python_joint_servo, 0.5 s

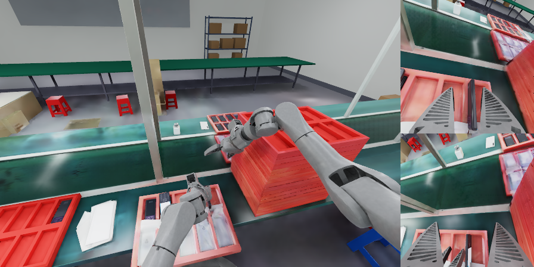R joints -32 -26 -25 -83 94 -71 -43, 506 -76 266, 43 37 -82, 20 -93 -31, 120. L joints 78 -10 19 -98 -30 36 35, 414 4 109, 70 -10 -71, 18 -93 31, 63. Base. Camera -111 25 806, 83 -2 -55, -1 -100 1
right.servo_j([-0.566, -0.456, -0.442, -1.455, 1.636, -1.232, -0.749])
right.gripper.move(0.120)
left.servo_j([1.367, -0.166, 0.327, -1.708, -0.518, 0.632, 0.606])
left.gripper.move(0.063)
base.move(0.000, 0.000, 0.000)

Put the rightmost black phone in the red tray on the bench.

left.servo_j([1.300, -0.190, 0.352, -1.405, -0.484, 0.410, 0.523])
left.gripper.move(0.064)
base.move(0.000, 0.000, -0.001)
